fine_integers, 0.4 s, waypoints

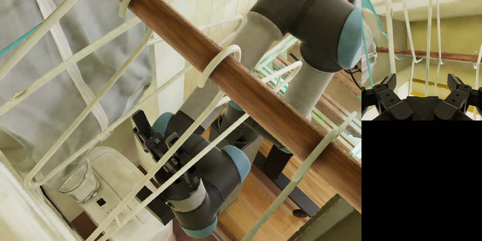R 415 89 779, 0 -42 91, -3 91 42, 85. Camera 581 334 1379, -31 -33 -89, -74 67 0
41501,8862,77923,4306,-46,324,8490

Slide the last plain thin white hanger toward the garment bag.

41631,9045,77541,4301,2,342,8499
